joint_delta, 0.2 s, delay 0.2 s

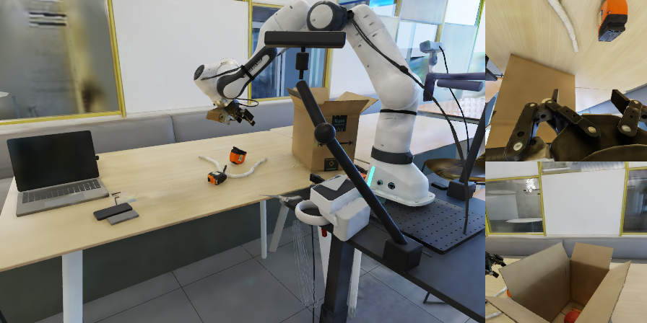R joints 27 37 11 -91 -47 96 135, 582 214 213, 12 -72 -68, 98 18 -2, 84. Camera -585 926 496, 81 -48 -33, -51 -86 0

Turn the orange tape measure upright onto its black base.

R557644479655471452510499
